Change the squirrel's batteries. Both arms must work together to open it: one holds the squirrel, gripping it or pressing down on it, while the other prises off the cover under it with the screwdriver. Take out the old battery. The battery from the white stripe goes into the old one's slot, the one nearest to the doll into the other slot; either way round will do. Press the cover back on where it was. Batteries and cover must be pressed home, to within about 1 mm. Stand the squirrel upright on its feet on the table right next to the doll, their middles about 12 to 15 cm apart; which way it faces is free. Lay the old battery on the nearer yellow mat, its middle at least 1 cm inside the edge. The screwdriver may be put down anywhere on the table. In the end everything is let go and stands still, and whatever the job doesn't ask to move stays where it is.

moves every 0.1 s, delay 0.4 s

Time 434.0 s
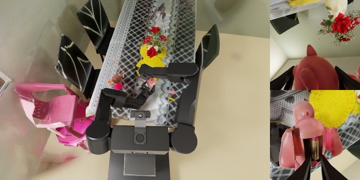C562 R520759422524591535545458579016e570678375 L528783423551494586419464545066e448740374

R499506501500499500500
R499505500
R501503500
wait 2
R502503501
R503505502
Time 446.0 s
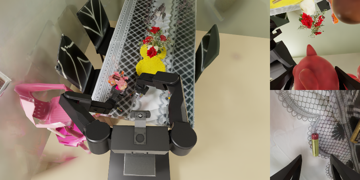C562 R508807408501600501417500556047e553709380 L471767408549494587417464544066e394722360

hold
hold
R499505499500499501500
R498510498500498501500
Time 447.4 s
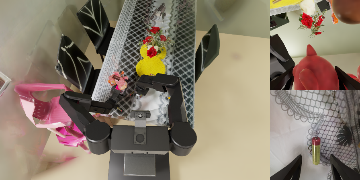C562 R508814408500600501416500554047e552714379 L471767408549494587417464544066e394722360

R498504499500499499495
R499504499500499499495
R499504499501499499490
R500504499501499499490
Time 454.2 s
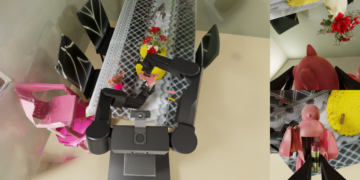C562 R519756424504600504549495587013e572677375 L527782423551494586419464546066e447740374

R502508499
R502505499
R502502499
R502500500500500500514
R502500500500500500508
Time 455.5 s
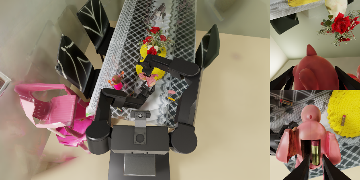C562 R519759425503600504548495588021e572679375 L527782423551494586419464546066e447740374

R496495500499500500495
R495495501500500500491
R494495502500501500492
R493496501500500500495
R493496501
R494496501
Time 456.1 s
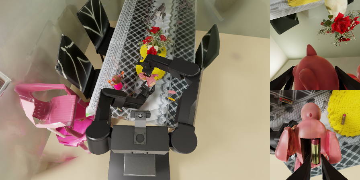C562 R520759424504600503548495588014e572679375 L527782423551494586419464546066e447740374

R494496501
R494496500
R495497500
R497497500
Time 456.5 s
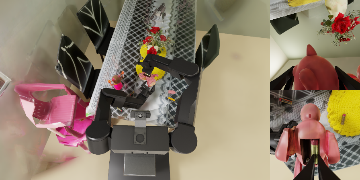C562 R520759425504600503548495588005e571679375 L528782423551494586419464546066e447740374

R498498500
hold
hold
hold
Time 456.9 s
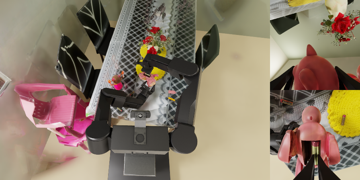C562 R519758425504600503548495588005e571679375 L528782423551494586419464546066e447740374

hold
R500504500
R500509500
R501513499
R501516498
R502519497
R502520497
R502516497
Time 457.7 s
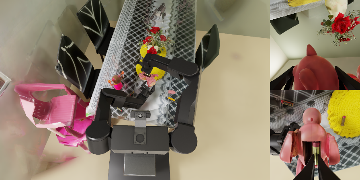C562 R518758425503600504548495588005e570679375 L528782423551494586419464546066e447740374

R503513497
R504510497
R504510497
R504510497
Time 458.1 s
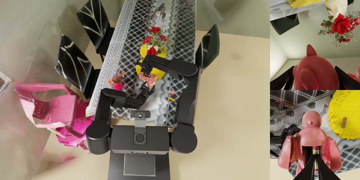C562 R517761425502600504548495588005e570680376 L527783423551495586419464546066e447740374

R504510497
R504509497 L500498500
R504508497 L500497500
R503508497 L500497501
R503508497 L500497500
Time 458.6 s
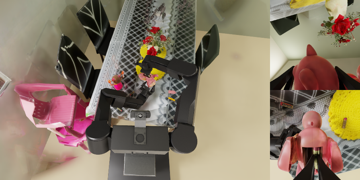C562 R517761425502600505548495588005e570681376 L527784423551495586419465546066e448740374

R503500497 L501497500
R503492496 L500498500
R502480497 L500498501
R500470498 L499498502
R512466508 L486498493
R526467518 L473500483
R540488531501501502500 L456498472498502500490
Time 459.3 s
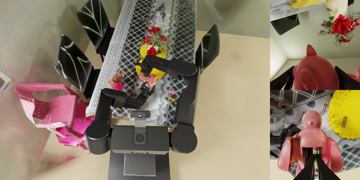C562 R518761425504600503548495588005e570680376 L528783422551495586419464546066e447740374

R547507539502500502500 L446495466498503500490
R519530520503490502511 L443493461497504500490
R489547497502481502511 L445491458497504500490
R465547477500470501519 L447488459497504500490
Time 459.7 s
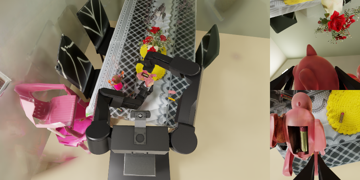C562 R523753426505600502544496590005e572677375 L521780421550492586418464544066e441739374

R453540472501465500513e480527508 L446487460496504499490
R452533471501464501519e480525506 L445483464497503499490
R450531470499464505513 L444481465497502500490
R452529472501464503513 L447474470496503500490
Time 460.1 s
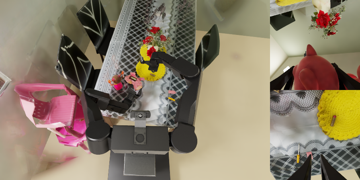C562 R528765433502600507525492596017e572685376 L498775410552491585419463545066e418733370

R451528473502465503507 L449467475496502500490
R451532471501467502500 L463458490
R451535469500469502500 L480456501498501499490
R459532475500477502500e471527499 L500466507498503498490
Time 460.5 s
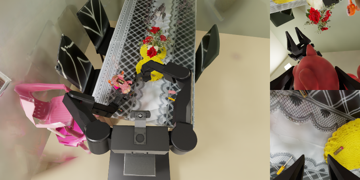C562 R512782424499599511473489596039e563695379 L476766399555492583421463548066e396723361

R471529483499485501500e477525497 L504476508e492489491
R486522494499495502500 L503493504e494502492
R496514505 L499497499
R499508507 L498508495
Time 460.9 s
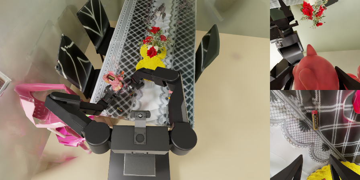C562 R494795415492599512433486573044e550703380 L463749398556492582422463550066e382707351

R500505508 L498507495
R500504503 L499506496
R500502502 L499506496
R500499503 L500505496
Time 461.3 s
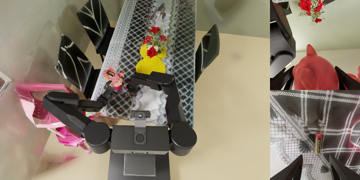C562 R489805411490599509427486567044e544710380 L465744401557492582422463550066e380704350

R500498504 L500502497
R500498503
R500498503
R500498503
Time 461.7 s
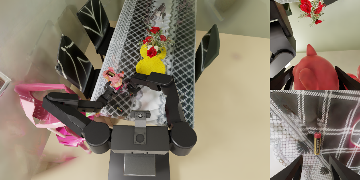C562 R488807412490599509427486567044e543712379 L464745401556493582422464550066e380704349

R500498502
R500498502
R499498501
hold
R497504500500501500500
R495509499500503500500
R494511498499503500500
R496514495498502501500
R498512498
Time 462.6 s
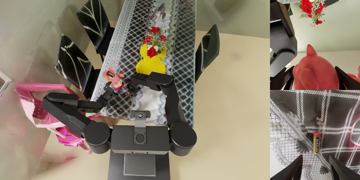C562 R489807412490599510428486567044e543712379 L464745400556494582422464551066e380704349

R500511499
R501512500
R500513498
R500513499e497513497
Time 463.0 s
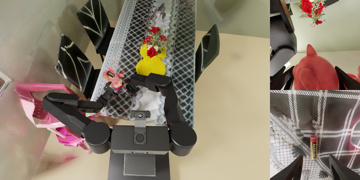C562 R487810413490599511429485569044e541714379 L464745400556494582422464551066e380704349

R500513499e498514497
R498508497498502501500
R498502498
R498502497499501501495
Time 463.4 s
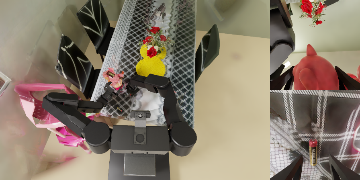C562 R487813414490599512429485569044e539717378 L464745400556494582422464551066e380704349

R498502497499501501495
R498502496498500501490
R499502497499500501490
R499502498500500500490
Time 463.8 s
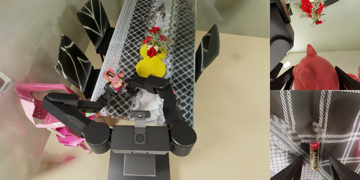C562 R487815414491599511429486569043e538719378 L464745400556494582422464551066e380704349

R499501498500500500490
R498501498499500500490
R498501498499500501490
R499500499500500500491
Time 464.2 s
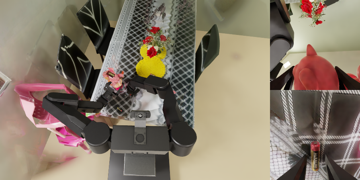C562 R487816413491599510430486570029e538719377 L464745400556494582422464551066e380704349

R500500499500500500492
R499500498500500500493
R499500499500500500495
R500500499499500500495
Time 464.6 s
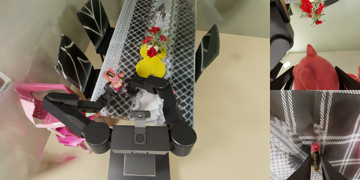C562 R487816413491599510430486570015e538720377 L464745400556494582422464551066e380704349

R500500499500500500505
hold
hold
hold
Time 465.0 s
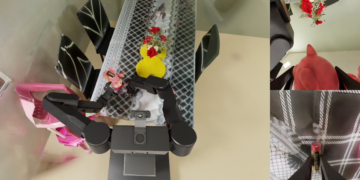C562 R487816413491599511430486570014e538720377 L464745400556494582422464551066e380704349

hold
R501494498
R501488498
R501480499
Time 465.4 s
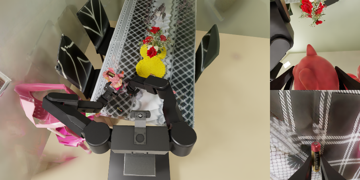C562 R487816413491599511430486570014e538720377 L464745400556494582422464551066e380704349

R505474504
R514459504
R521448500
R530440496
R533437494e558470501
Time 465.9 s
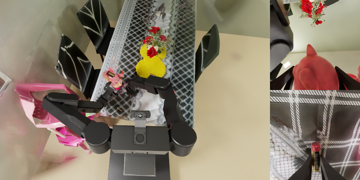C562 R486813410491599509430487570014e542718378 L464745400556494582422464551066e380704349

R535436491501497501500e557469497 L506512509
R533437490501498503500 L511524519500499500490
R536436493502502501500 L526539531e533534533
R537435494502506500500 L537543538502498502490
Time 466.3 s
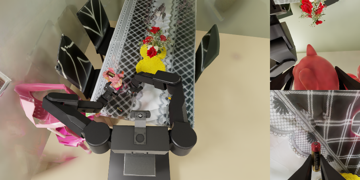C562 R495795408492599509431488571014e557708379 L464745400556494582422464551066e380705350

R537442498502519498500 L547542537502497501490
R536449497500531498500 L553539533502497501490
R535457501500534496500 L558533529502497501490
R531460503499534496500 L560531527502497501490
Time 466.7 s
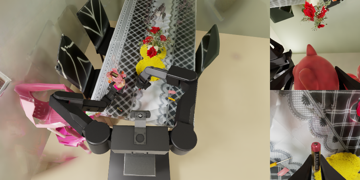C562 R508771403490599507433488573014e576695376 L471755406556494583421466551066e388713356

R519465513499534497500e508473488 L562527524502497501490
R511468522499535497500e497476493 L562526522502497501490
R497484535499536498500 L560521519e567519513
R487495550501537497500 L556518518e563514509
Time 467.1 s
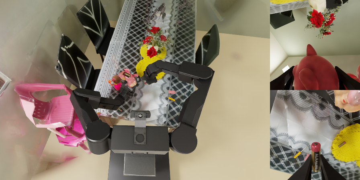C562 R520751402494600508473491596014e587677370 L492770415554494584420465549066e410728368

R482511543499530498500 L543511514503499502490
R487524534499524498500e461508514 L531510511502499502490
R499527520499515498500e476506508 L514507508
R506519514501505497500 L503503507
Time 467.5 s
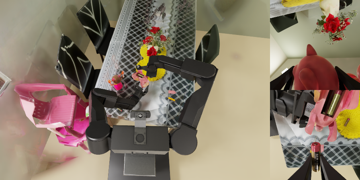C562 R521741410501600506523494597014e585670368 L517780420552495585419467547066e434738373

R506511508 L500500505
R506510507 L501500504
R505506506 L501500504
R505502507 L501500504
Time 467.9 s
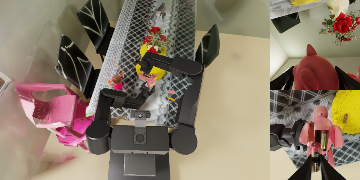C562 R516749419503600503547496588014e573672373 L527783422552494585419465547066e446740374

R505500507 L502499503
R504500507 L503499501
R504500506
R504500506
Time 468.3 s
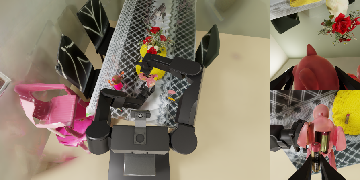C562 R516752419503600502548497588014e573674374 L527783422552494585419464546066e446741374

R503499505
R502499503
R501499502
hold
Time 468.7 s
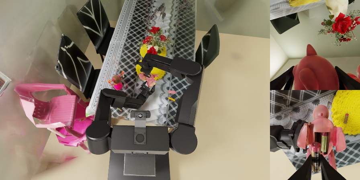C562 R517752420503600502548496587014e572674374 L528783423552494585419464546066e447741374

hold
R500503501
R499506501
R499509500499500501500
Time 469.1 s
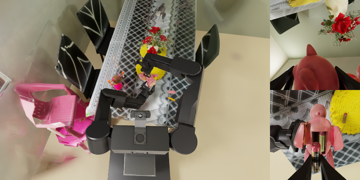C562 R518753421504600503549496587014e572674374 L528783423551494586419464546066e447741374

R500512499
R501513500
R501512500
R500508500
R500505499
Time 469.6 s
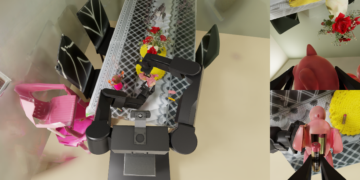C562 R517754421503600503549495587014e572675374 L528783423551494585419464546066e447741374

R500502499
hold
hold
hold
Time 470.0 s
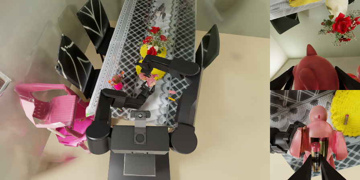C562 R517757422503600503549496587014e572677375 L528783423551494585419464546066e447741374

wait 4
R501503500
R501505500
R502507500
R502508500499501500500
R501504500
R501501501
R501501501500500500514
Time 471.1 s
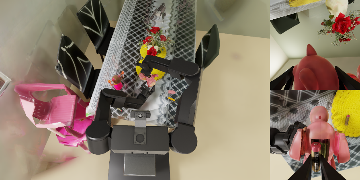C562 R517759421503600503549496587014e571678375 L528783423551494586419464546066e447741374

R501501501500500500507
hold
hold
hold
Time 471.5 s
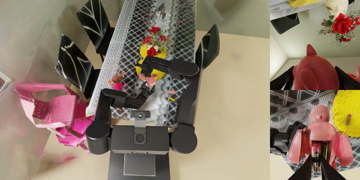C562 R517760421503600502549497587015e571679375 L528783423552494585419464546066e447741374

hold
hold
R500495500
R499491500
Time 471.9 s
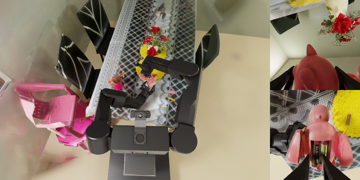C562 R518760421503600502549497587020e571679375 L528783423551494586419464546066e447741374

R498492501500500501495
R497493502500500501495
R496493503501501501491
R496493505501501500492
R497494503500501500495
R496494502
R497495501
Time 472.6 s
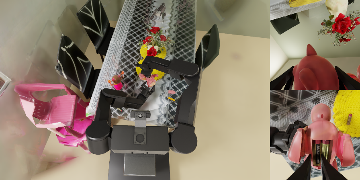C562 R518760421503600501548498588014e571679375 L528783423551494586419464546066e447741374

R497495501
R497495501
R498496501
R498497501
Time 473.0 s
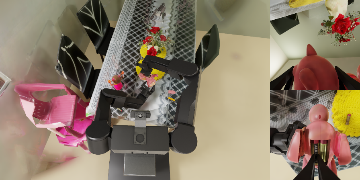C562 R517760422504600501549497587005e570679375 L527783423551494586419464546066e447741374

R498497500
R498498500
hold
hold
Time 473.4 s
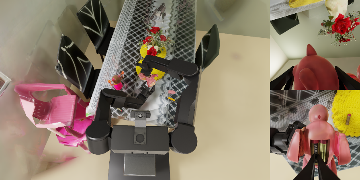C562 R517760422504600501549497587005e570679375 L527783423551494586419464546066e447741374

hold
R498504500
R498508501500499501500
R499512500
R501515499
R501518498
R502519497
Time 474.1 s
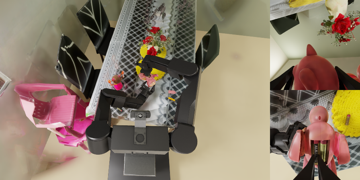C562 R517759422503600501549497587005e570679375 L527783423551494586419464546066e447741374

R501517497
R501516496
R502515496 L501498499
R502515496 L501498499
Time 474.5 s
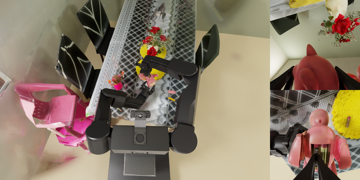C562 R516760423502600502549497587005e570679376 L527783423551495586419464546066e447741374

R502515496 L501498499
R502515496 L501498499
R502515496 L501498499
R502515496 L501498499
R502515496 L501499499
R502515496
R502508496 L501499499
R502502496 L501499499
R503496496
R504491496
R507491496
R509491495 L499504501
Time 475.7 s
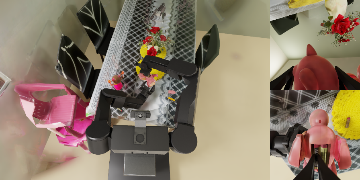C562 R516760423502600502549497587005e570679376 L527783423551494586419464546066e447741374

R510497495 L498505500
R508502495 L498505500
R505504495 L499504500
R504503495 L499504500
